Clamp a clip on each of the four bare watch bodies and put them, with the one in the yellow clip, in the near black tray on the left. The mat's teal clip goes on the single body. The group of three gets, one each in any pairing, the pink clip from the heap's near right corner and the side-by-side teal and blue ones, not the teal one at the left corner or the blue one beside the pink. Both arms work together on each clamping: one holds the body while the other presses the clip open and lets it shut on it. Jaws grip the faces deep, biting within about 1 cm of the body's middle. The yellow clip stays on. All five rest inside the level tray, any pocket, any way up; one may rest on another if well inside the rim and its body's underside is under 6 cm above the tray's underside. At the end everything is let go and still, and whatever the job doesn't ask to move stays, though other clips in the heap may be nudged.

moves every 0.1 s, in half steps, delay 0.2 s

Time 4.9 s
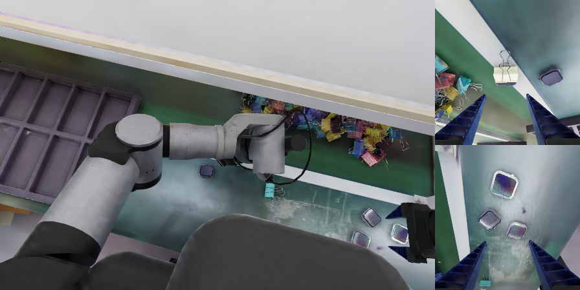C572 R621700251492600501492500400071e612634190 L515709314478595522428499431068e471626285

R497504497501502502500 L499514502
R494506495501506504500 L497528503499498498500
R492510494501510504500e510482484 L494534502
R492512494502512506500e513476481 L494534502
R492514488500512506500 L494530502e510498499
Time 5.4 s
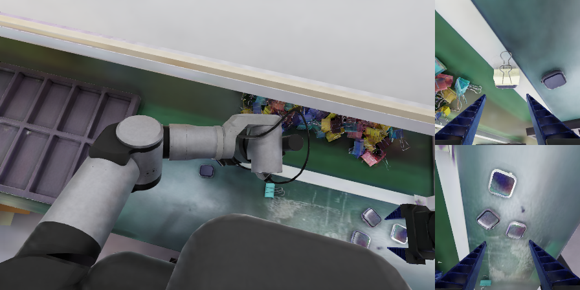C572 R620701251490599502490501401071e612634189 L515713314478595522428500430068e471627285

R488516489500516506500 L495528504e510494499
R487516491502518506500 L497518509
R489516491502516508500e499492477 L497514503
R489514491502516508500e502490479 L499508498500500500460
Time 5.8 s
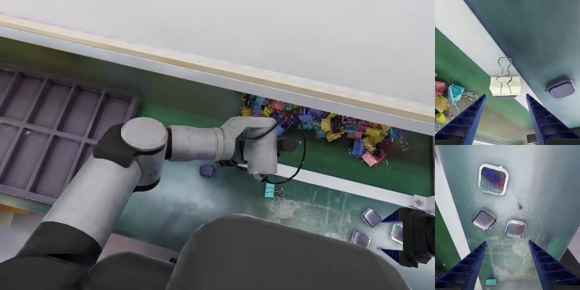C572 R618703249486599503481501402071e613632186 L514718315479595522428500430068e472627284

R492516486500516506500 L499504496501500502460
R486516490502516508500 L501502498500500500460
R489516491502516508500 L501502498500500500460e506488505
R491514492502514506500 L501488498500500500460e502480512
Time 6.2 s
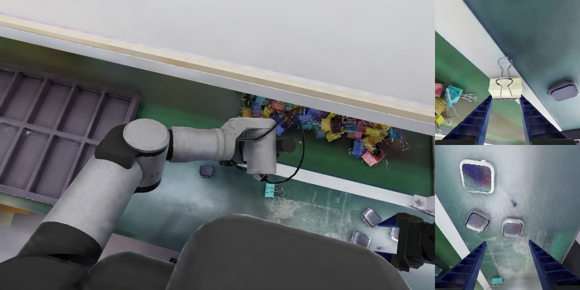C572 R615707247481598507468501405071e612632181 L513720316478595522429500430045e473627284

R494510495501510504500 L502476499500502500460
R495506497501508504500 L501472502
R498502499501506502500 L502484499
R499502498 L502486499
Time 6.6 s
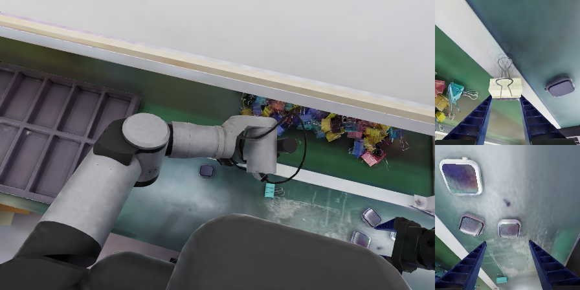C572 R614710246479597509461500408071e609633179 L513717315478595522428500430045e472625285

R498502501501504502500 L502486499
R498502501 L502484501
R499502498 L502484499
R498502499502504501500 L500484500
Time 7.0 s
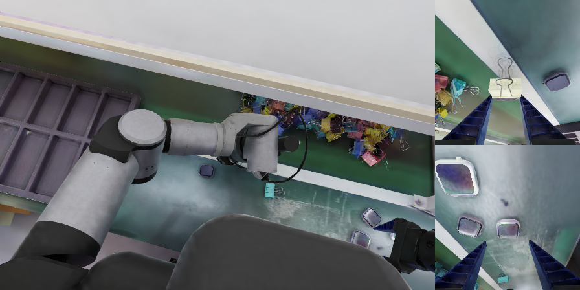C572 R613710245477597510458500409071e609634178 L513714315478595522428500430045e472623286

L502486499e502482508
L502492499e504486505
L501496504
hold
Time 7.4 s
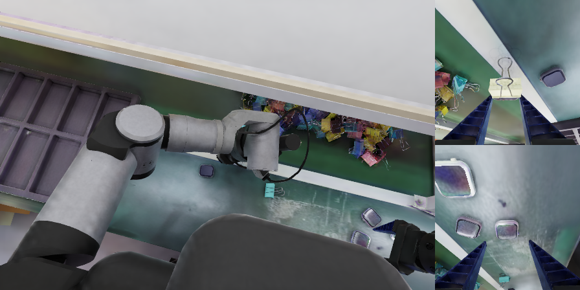C572 R613711245477597511457500410071e608634177 L513712315478595521429499430045e471621288

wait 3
R498508501 L482500497500490500490
R496516501 L465498494500478500490
R494522500 L445498490500470500490
R492524502 L438500483498466501490
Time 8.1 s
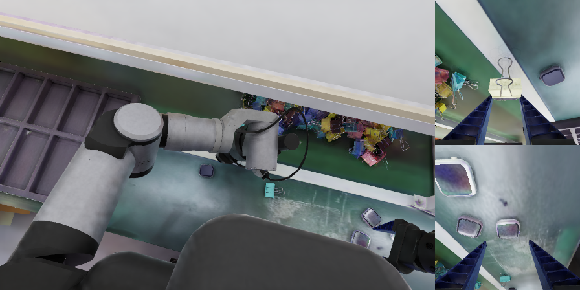C572 R613711245477597512456501410071e608634177 L512711315478595522430500428045e470620288

R492524502 L434500482498464501490
R494522502 L437500484498462501490
R496520501 L435500484498462501490
R496520501 L435500484500464500490
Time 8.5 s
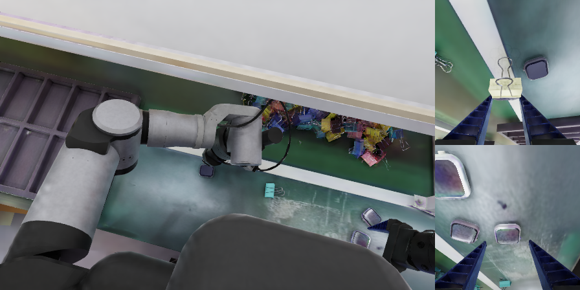C572 R611716246477597512456501410071e606636178 L498711313472595515453500411045e461621290

R496516501 L434500482500464500490
R496512499 L436498482498464499490
R498510501 L437498484498464499490e449486503
R498510499 L435498484498462501490e448484501
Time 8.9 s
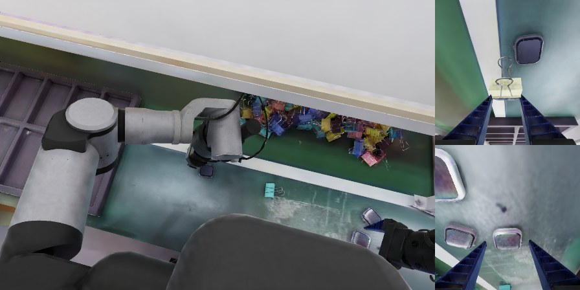C572 R610719246477597512456500410071e606638179 L484710310469595507480500402045e450621291

R500506500498500501460 L435498486500464500490
R499504498498500501460 L435498484500464500490
R499502498500500500460 L437498484498462501490
R499502498500498500460 L437498486498462499490
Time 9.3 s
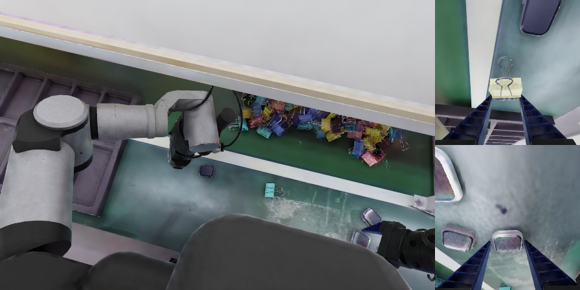C572 R610720247477597512456500410051e605638179 L470710307469595498507500400045e438619290

R499492498499498498460 L437498486499462498490
R500482500499500498460 L437498484500462500490
R502470499 L438498483500464500490
R502464499 L437498486499464498490
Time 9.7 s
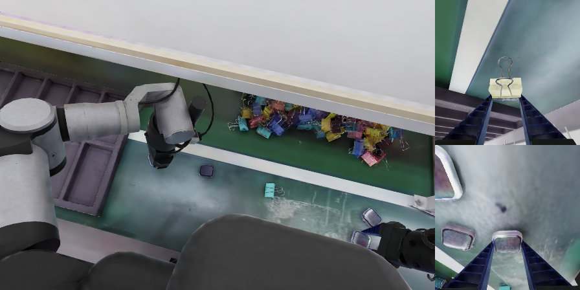C572 R610719247477597511456500410045e606638179 L456709304471595489535500406045e427617287

R502468499 L437498486499462498490
R502474499 L435498486500462500490
R502486499 L437498486500462500490
R502494499 L435496486500462500490
